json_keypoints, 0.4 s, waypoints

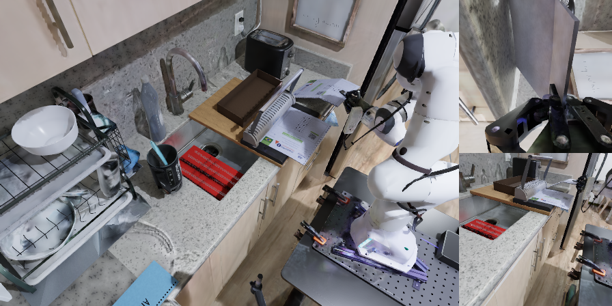R 353 -502 248, 88 -47 -4, 3 -2 100, 3. Camera 157 654 1074, 38 -52 -77, -81 -59 0
{"arm": {"points": [247.1, -445.6, 251.8, 352.5, -501.9, 236.2, 353.2, -502.3, 258.9]}}

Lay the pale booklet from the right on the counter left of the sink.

{"arm": {"points": [249.0, -447.0, 269.3, 354.8, -503.5, 258.5, 354.9, -503.6, 278.5]}}
